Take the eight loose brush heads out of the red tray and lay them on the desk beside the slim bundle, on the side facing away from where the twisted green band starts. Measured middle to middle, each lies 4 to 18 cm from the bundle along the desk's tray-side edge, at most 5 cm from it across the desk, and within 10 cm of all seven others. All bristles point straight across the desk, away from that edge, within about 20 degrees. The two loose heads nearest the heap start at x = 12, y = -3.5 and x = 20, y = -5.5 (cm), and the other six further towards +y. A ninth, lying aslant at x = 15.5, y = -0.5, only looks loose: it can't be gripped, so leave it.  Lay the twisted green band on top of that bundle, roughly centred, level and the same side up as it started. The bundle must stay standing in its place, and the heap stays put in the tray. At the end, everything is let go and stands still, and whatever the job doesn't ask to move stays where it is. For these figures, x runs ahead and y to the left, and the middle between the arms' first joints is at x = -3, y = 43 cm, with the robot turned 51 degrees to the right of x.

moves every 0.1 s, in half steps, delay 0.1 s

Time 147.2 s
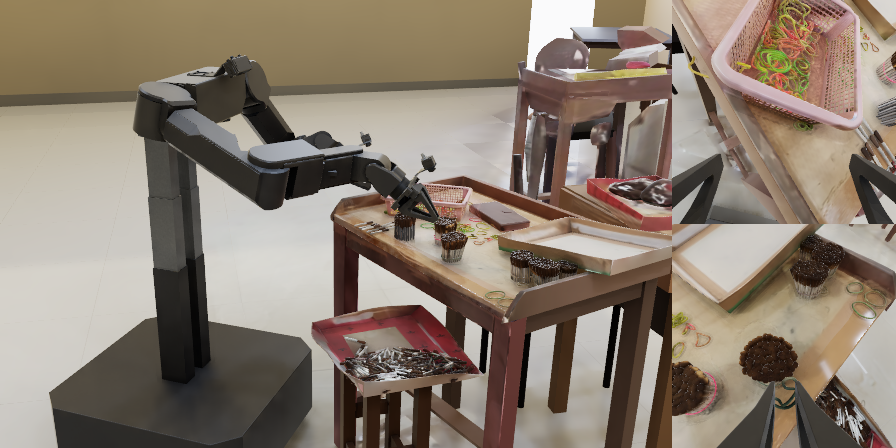C520 R558653663576561478473500404015e466611631 L524664760572563471495463407099e480662834

R478504574502490499500
R479502570500492500500
R473500561
R469500586502494499500e523520534
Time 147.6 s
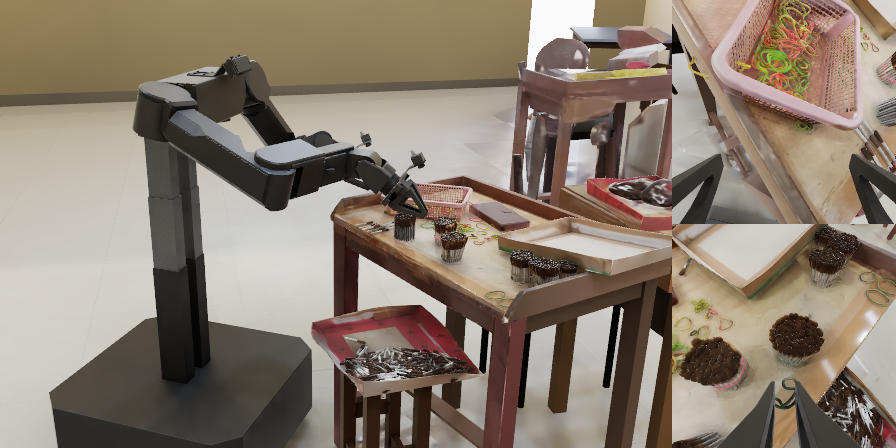C520 R553654674576561478473500404015e468613635 L524664760572563471495463407099e480662834

R478500574502490499500e516520526
R475506566503492501500
R476498556
R475498566
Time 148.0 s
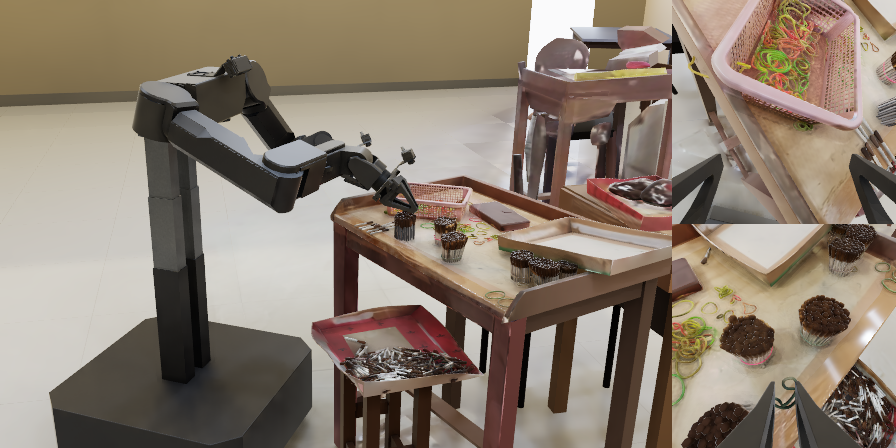C520 R549655685576561479473500404015e472615640 L524664760572563471495463407099e480662834

R483496559502492499500
R485498542
R485500529
R485500535
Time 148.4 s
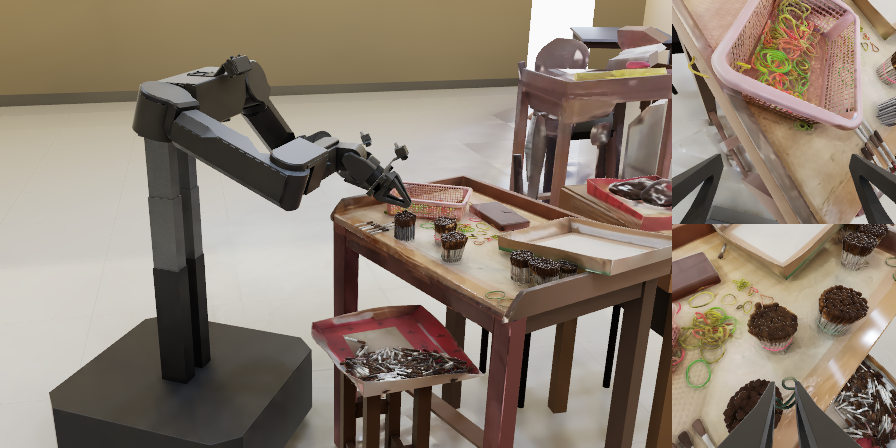C520 R546655693577561480474500403015e475616645 L524664760572563471495463407099e480662834

R486500543
R489500534e506514517
R489500523e502514512
R487506522
